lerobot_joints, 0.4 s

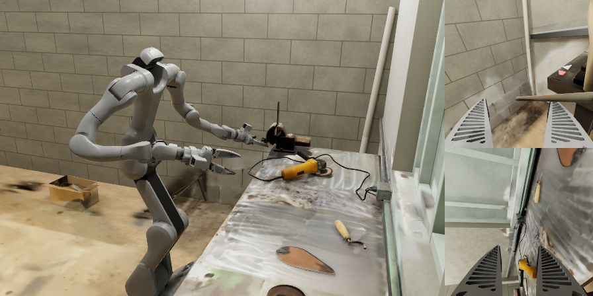R joints -111 -32 14 -137 122 -17 -20, 475 -155 254, 84 48 -26, -20 -17 -96, 73. L joints 75 25 -47 -45 -10 -7 -4, 328 892 5, 54 76 -37, 76 -63 -17, 120. Camera 956 -1673 911, -32 88 -34, 94 34 0
{"right_j1.pos": -111.3, "right_j2.pos": -32.4, "right_j3.pos": 14.3, "right_j4.pos": -136.7, "right_j5.pos": 122.4, "right_j6.pos": -16.5, "right_j7.pos": -19.6, "right_grip.pos": 61, "left_j1.pos": 75.3, "left_j2.pos": 25.0, "left_j3.pos": -47.5, "left_j4.pos": -45.2, "left_j5.pos": -10.4, "left_j6.pos": -6.8, "left_j7.pos": -3.8, "left_grip.pos": 100}

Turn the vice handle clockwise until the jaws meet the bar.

{"right_j1.pos": -111.3, "right_j2.pos": -32.4, "right_j3.pos": 14.3, "right_j4.pos": -136.7, "right_j5.pos": 122.4, "right_j6.pos": -16.5, "right_j7.pos": -19.6, "right_grip.pos": 62, "left_j1.pos": 78.5, "left_j2.pos": 29.5, "left_j3.pos": -43.8, "left_j4.pos": -43.8, "left_j5.pos": -1.9, "left_j6.pos": -16.0, "left_j7.pos": 0.3, "left_grip.pos": 100}
